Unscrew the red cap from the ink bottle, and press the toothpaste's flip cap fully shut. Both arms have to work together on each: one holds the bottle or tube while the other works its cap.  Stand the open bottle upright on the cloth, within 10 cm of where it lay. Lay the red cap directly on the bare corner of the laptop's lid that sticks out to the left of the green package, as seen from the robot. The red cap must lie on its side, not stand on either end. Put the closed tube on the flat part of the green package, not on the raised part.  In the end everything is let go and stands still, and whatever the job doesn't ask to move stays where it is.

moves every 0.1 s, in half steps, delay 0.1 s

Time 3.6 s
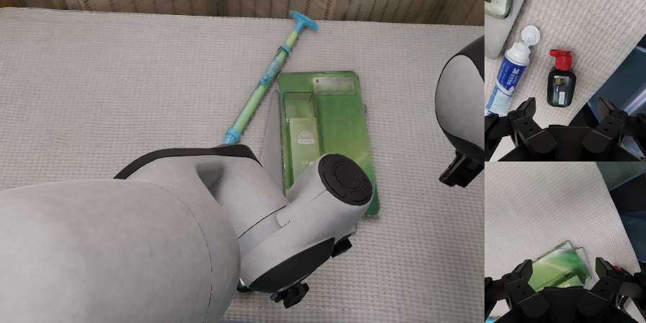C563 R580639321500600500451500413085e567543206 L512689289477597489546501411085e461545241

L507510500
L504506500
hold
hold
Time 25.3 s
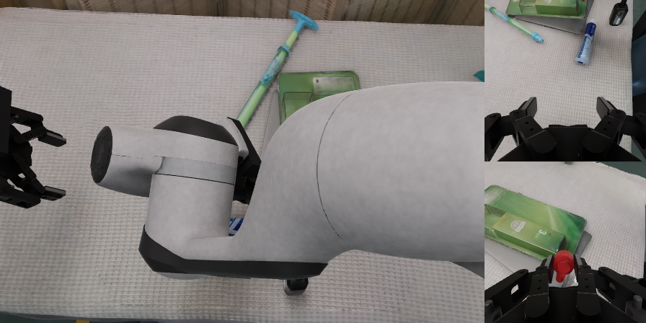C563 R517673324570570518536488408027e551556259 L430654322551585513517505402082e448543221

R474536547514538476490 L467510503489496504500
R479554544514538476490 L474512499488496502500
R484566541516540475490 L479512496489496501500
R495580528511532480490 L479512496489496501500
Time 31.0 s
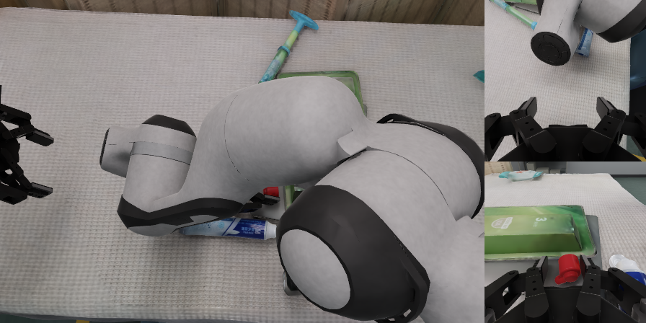C563 R519699333586550501502499400044e535587282 L426656323549587509518500402082e447542225

hold
hold
hold
R497478502
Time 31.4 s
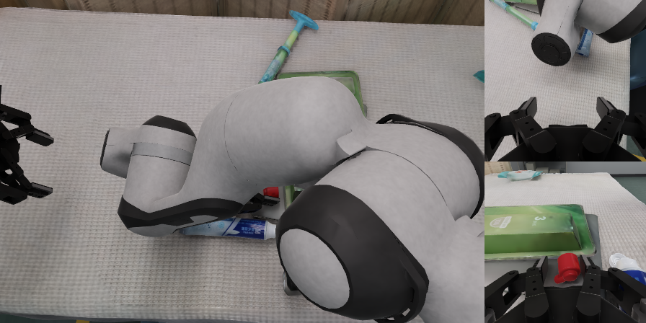C563 R519700333586550501501500400044e535587282 L426656323549587509518500402082e447542225

R495460503
R488432500501500502500
R485406495500500504500
R480404481499502519500
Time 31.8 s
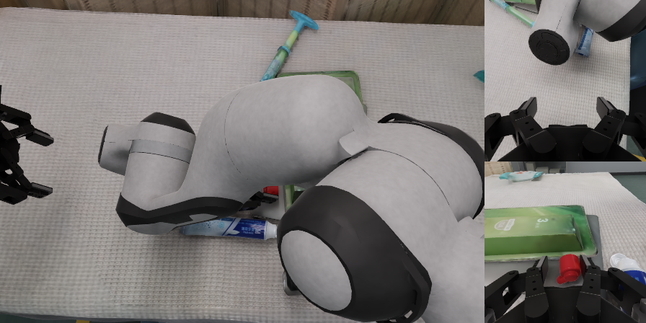C563 R518697334586551501501501400044e535585281 L426656323549587509518500402082e447542225

R480412470498502533500
R486432460498500545500
R497450454499500551500
R506462450499500551500
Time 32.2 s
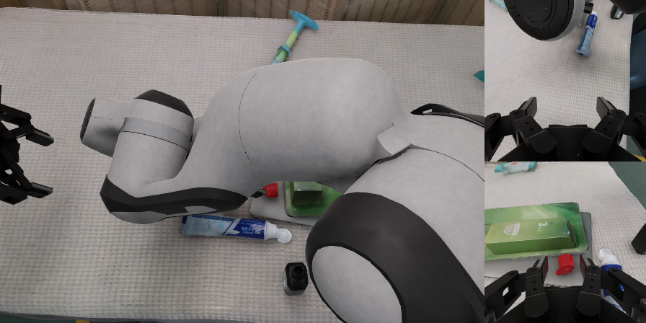C563 R510687332573568500497503400044e542573275 L426656323549587509518500402082e447542225

R509470447499500551500
R510478448499498551522
R507482448502498552522
R510484448502498552521
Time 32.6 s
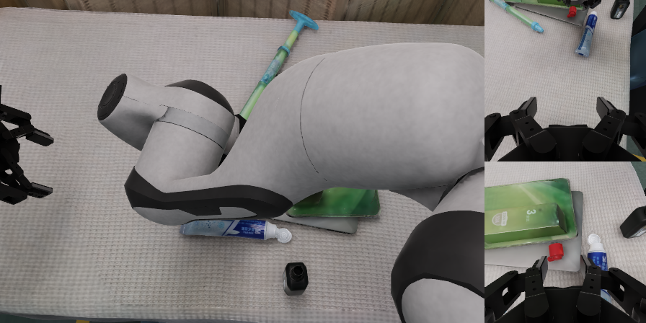C563 R508685328554584499493503400051e551562268 L426656323549587509518500402082e447542225

R512486449503498549508
R513488451503498549500
R514490453503498549500
R515494454504498548500
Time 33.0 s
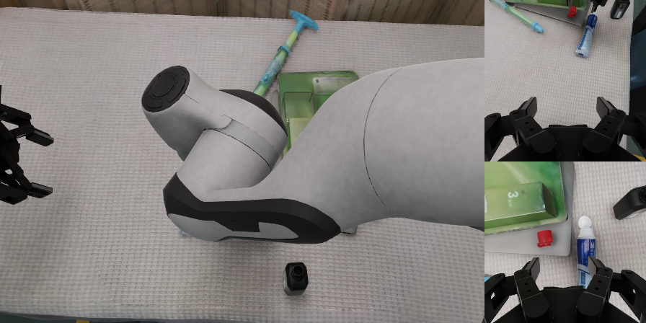C563 R505685323527596499490501401066e558554258 L426656323549587509518500402082e447542225

R518496455506498547500
R520496463506496531500
R521498465506496527500
R515498466506496527500
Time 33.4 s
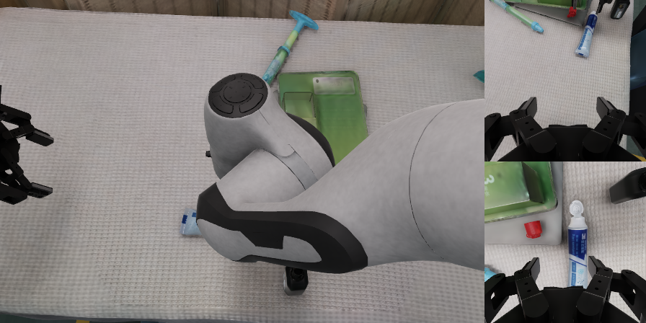C563 R504685319500600500487500401066e562549249 L426656323549587509518500402082e447542225

R510498469506496527500
R514500469507496528500
R517502469508496530500
R520502475506496519500
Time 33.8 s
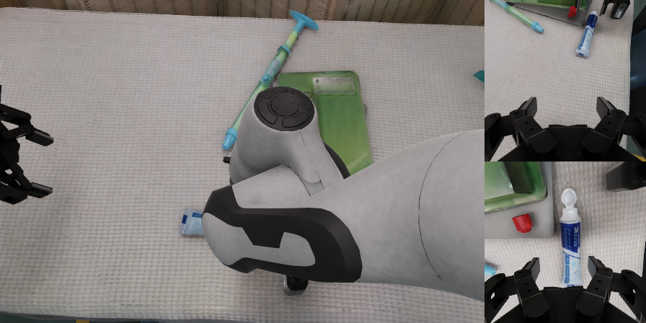C563 R502685317483599500485498401066e562547245 L426656323549587509518500402082e447542225

R522502478508494509500
R517500481506496506500
R512498484505494504500
R514498485504494500500
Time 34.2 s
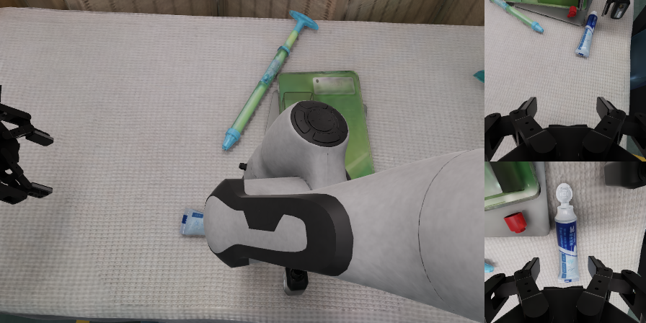C563 R503685315474596502484498401066e562547243 L426656323549587509518500402082e447542225

R516498488505494497500
R516498488505494497500
R516498488505492497500
R516498488504494495500
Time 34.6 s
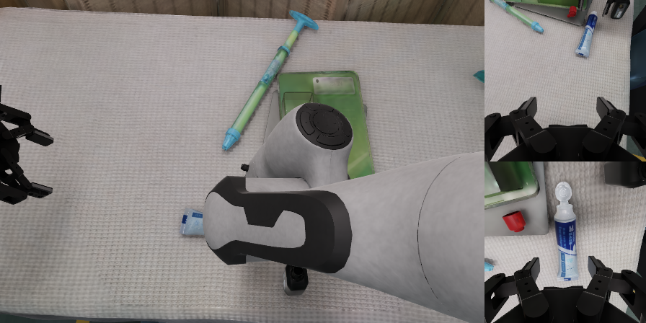C563 R503685314472596502486498401066e561546242 L426656323549587509518500402082e447542225

R514498492502496496500
R507498496
hold
hold
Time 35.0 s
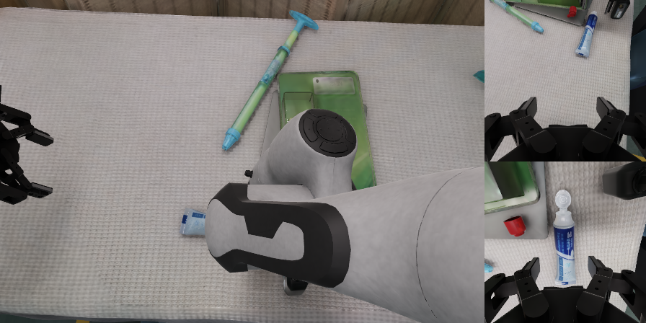C563 R505685313474597503487500401066e560546240 L426656323549587509518500402082e447542225

R496502500
R496502500
R496502500
R496502500
R496502500
R496502500
R496502500
R496502500
R496502500
R496502500
R496502500
R496502500
R496502500
R497500502
R497500502
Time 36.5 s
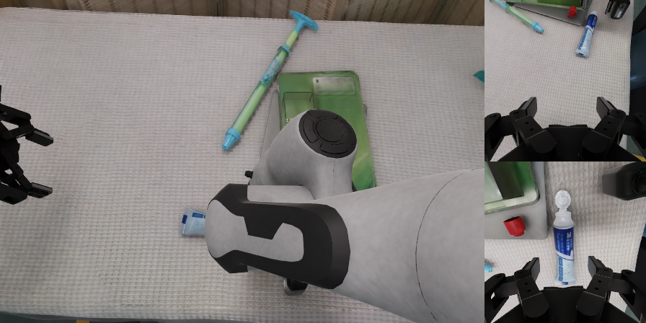C563 R505685313474597503487500401066e560546239 L426656323549587509518500402082e447542225

hold
hold
hold
hold
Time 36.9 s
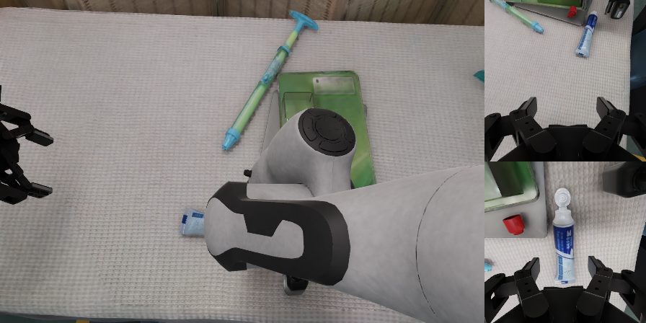C563 R505685313474596503487499401066e561546241 L426656323549587509518500402082e447542225

hold
R513514499
R525526495
R518556495
R507580496
R496590498
R481592495
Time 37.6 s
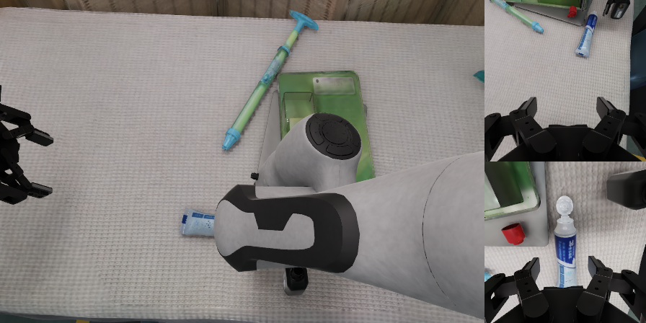C563 R507691314474597502488499401066e563548246 L426656323549587509518500402082e447542225

R475576493
R474558499
R477530504
R482510508506500499500
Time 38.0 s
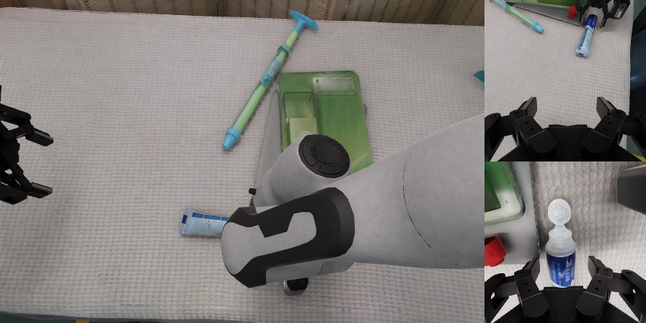C563 R506702312474596500488497401066e564553259 L426656323549587509518500402082e447542225

R484502504506500499460
R488498502506500499460
R488500502506500499460
R491502496503500498460
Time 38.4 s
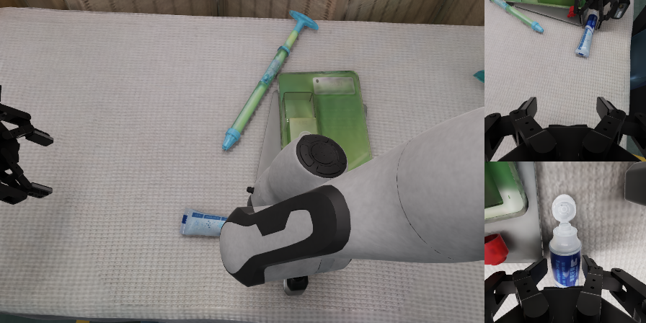C563 R505703314473596501488498401042e564554261 L426656323549587509518500402082e447542225

R493502495503500498466
R494504494503500498470
R496504493502500499472
R499504494502502499472
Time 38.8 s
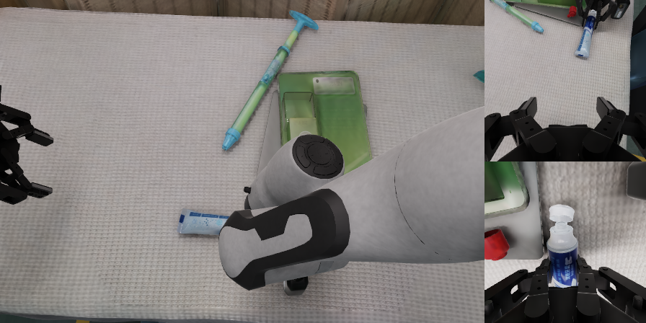C563 R504703314473596502488499401028e563554261 L426656323549587509518500402082e447542225

R500504493502502499472
R501504495
R501504495
R503504494
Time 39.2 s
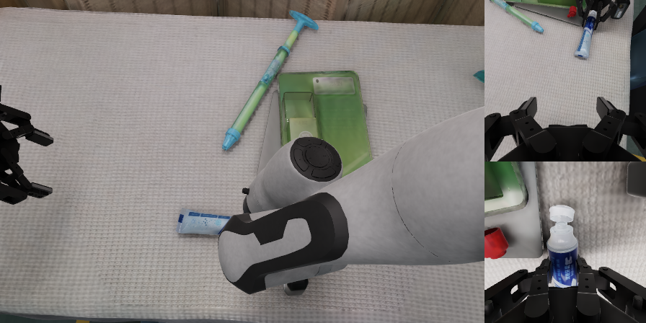C563 R504703314474596504488500401028e563554261 L426656323549587509518500402082e447542225

R503504494
R504484495501496497490
R505464497502492496490
R508434498505486493490
R512404500506480490490
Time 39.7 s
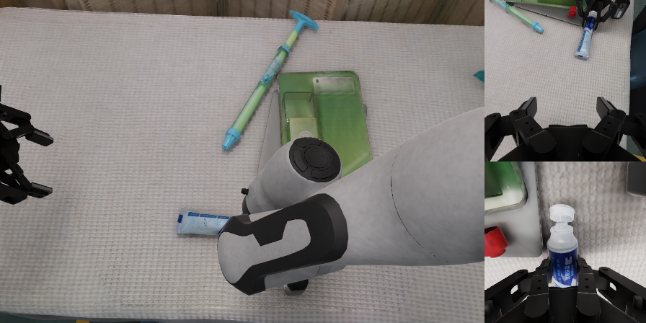C563 R503702313473596503489500401028e563553258 L426656323549587509518500402082e447542225

R519380505511476487490
R524394509511482487490
R527392510514474485490
R526396506515466482490
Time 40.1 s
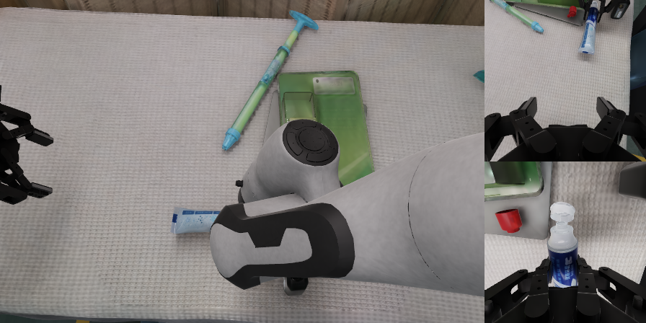C563 R503691314477597503499503400028e562549249 L426656323549587509518500402082e447542225

R525402504519458480490
R523404508519456477490
R520412507519454477490
R520420507519452477490
